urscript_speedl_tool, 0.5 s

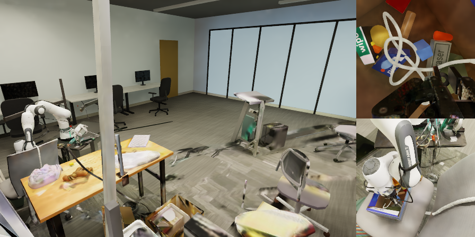R -1680 1266 1828, 8 99 -8, 44 -11 -89, 19. Camera 1003, 0 34 94, 100 0 0

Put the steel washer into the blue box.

speedl(in_tool([-0.003, -0.002, 0.021, 0.00, 0.01, -0.04]), a=5)
rq_move(255)
